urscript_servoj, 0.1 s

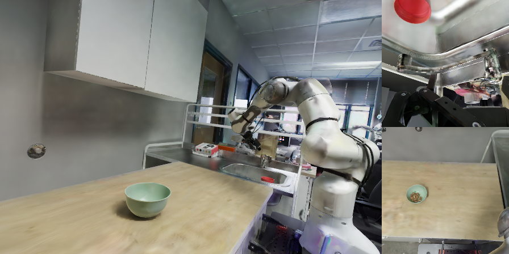R joints -43 36 -6 -83 -45 116 106, 379 -642 156, -46 -52 -72, 75 -66 0, 88. Camera 107 754 331, 52 -85 -5, -85 -52 12
servoj([-0.7453, 0.6318, -0.1052, -1.4520, -0.7896, 2.0178, 1.8565])
rq_move(0)

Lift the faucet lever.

servoj([-0.9274, 0.4987, -0.0568, -1.6273, -0.8155, 2.4295, 1.4389])
rq_move(24)
